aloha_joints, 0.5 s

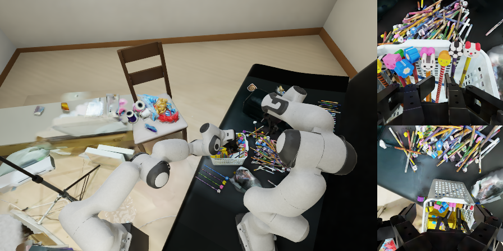R joints -43 9 22 -127 12 129 15, 501 -519 303, 0 24 -97, -100 -2 0, 85. L joints -41 76 -25 -56 -23 156 30, 463 -370 138, -7 -67 -74, -99 13 -2, 18. Camera -155 -43 1369, 56 -2 -83, -7 -100 -3
[-0.716, 1.321, -0.429, -0.981, -0.404, 2.715, 0.530, 0.22, -0.748, 0.159, 0.385, -2.214, 0.216, 2.259, 0.258, 1.00]

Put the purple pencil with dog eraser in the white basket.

[-0.722, 1.326, -0.427, -0.970, -0.402, 2.715, 0.527, 0.21, -0.748, 0.159, 0.385, -2.214, 0.216, 2.259, 0.258, 1.00]
